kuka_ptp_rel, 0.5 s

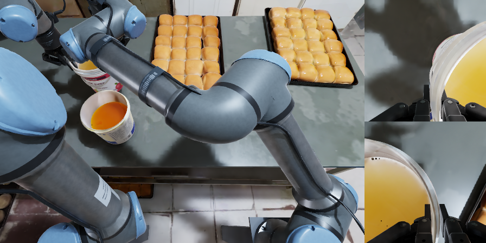R joints -40 -142 -39 -74 87 25, 682 287 197, 20 17 -96, 42 -90 -7, 13. L joints -63 -108 -88 -74 86 1, 607 446 197, 3 -6 -100, 42 -90 7, 12. Camera 63 -1 753, 47 2 -88, 1 -100 -2

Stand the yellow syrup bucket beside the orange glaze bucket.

R: PTP_REL {A1 -1.06, A2 2.96, A3 -3.90, A4 0.93, A5 0.49, A6 -1.89}
R: GRIP(0.0)
L: PTP_REL {A1 -1.82, A2 1.71, A3 -0.71, A4 -0.64, A5 0.01, A6 -2.70}
L: GRIP(0.0)
